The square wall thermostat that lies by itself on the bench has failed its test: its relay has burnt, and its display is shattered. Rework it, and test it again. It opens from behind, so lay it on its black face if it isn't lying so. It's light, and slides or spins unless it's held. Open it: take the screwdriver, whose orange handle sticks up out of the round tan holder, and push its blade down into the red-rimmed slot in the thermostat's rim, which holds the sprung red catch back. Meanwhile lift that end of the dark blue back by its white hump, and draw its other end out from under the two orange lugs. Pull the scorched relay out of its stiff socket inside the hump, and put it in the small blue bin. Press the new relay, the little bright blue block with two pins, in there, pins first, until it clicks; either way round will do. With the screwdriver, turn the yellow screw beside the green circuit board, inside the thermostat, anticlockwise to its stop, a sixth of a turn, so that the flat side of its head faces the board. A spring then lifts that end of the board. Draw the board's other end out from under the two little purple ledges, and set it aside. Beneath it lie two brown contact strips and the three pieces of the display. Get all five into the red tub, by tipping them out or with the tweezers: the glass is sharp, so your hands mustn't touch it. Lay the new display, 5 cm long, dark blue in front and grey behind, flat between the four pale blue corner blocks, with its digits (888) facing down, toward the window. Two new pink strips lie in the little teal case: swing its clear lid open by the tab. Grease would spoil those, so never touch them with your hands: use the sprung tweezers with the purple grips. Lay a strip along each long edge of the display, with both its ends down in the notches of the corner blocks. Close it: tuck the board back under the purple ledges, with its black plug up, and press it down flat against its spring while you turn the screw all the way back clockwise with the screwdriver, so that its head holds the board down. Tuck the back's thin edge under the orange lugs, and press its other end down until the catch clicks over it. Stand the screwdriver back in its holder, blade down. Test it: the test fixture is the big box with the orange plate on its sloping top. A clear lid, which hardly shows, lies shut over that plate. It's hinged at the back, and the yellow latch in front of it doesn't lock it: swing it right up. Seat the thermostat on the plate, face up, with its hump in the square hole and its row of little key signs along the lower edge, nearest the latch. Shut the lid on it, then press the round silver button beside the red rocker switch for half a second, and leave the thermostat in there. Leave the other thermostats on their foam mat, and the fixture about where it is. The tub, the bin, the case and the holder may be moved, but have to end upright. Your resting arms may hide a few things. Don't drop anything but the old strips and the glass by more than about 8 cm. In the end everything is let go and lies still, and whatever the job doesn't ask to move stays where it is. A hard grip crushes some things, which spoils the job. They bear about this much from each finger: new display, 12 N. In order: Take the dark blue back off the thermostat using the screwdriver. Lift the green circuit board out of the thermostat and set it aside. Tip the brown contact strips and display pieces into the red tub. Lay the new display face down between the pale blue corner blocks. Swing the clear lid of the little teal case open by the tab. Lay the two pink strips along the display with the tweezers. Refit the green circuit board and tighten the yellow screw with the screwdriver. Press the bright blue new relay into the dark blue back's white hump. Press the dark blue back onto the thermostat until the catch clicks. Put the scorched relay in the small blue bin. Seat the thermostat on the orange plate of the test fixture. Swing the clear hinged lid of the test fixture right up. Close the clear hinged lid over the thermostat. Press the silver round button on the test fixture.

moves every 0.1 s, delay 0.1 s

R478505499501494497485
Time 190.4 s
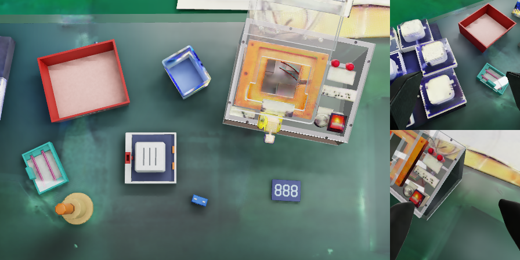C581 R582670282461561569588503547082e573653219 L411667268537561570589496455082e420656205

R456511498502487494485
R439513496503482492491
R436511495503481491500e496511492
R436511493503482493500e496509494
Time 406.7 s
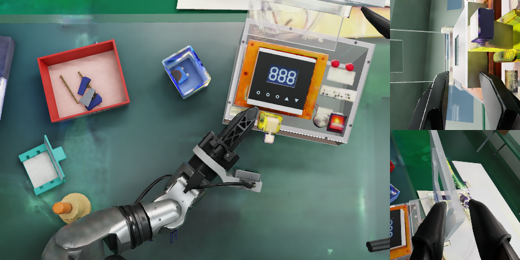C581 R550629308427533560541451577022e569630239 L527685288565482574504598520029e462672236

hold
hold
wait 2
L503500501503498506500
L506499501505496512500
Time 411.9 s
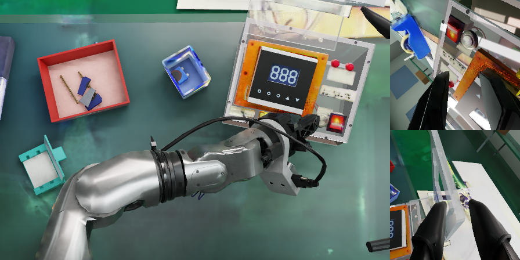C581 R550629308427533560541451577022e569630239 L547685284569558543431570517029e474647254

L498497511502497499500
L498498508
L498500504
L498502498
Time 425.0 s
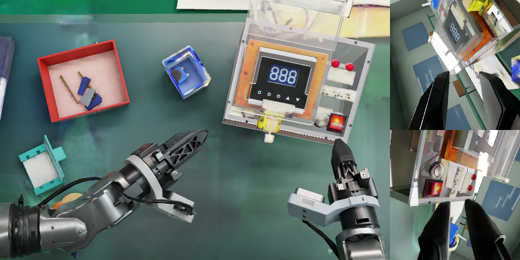C581 R558682274492541591481410539015e555669186 L506672276574529561458590509028e430651240

done
